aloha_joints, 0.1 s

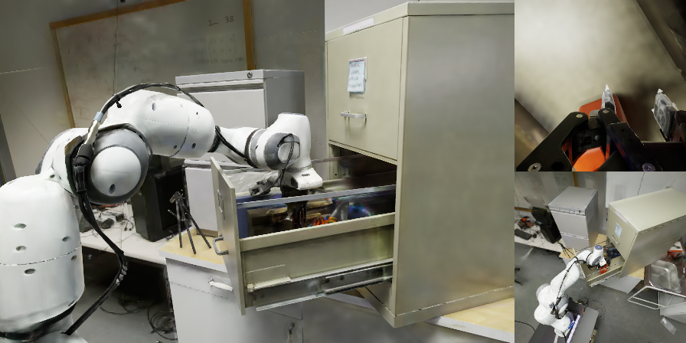R joints -5 6 -9 -102 1 108 66, 576 -150 210, -1 1 -100, 99 15 0, 40. Camera -177 -528 627, 81 53 -25, 53 -84 -6
[-0.095, 0.111, -0.166, -1.784, 0.013, 1.883, 1.158, 0.48]

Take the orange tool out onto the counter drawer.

[-0.093, 0.102, -0.164, -1.788, -0.011, 1.863, 1.112, 0.96]
